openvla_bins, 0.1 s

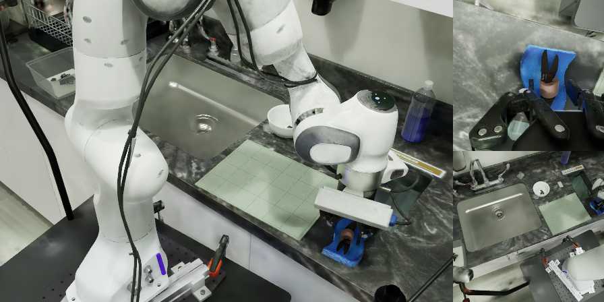R 257 181 1047, 0 78 63, -90 -28 35, 53. Camera 830, 1 -78 -63

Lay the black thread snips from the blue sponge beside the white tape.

128 128 128 128 128 128 151
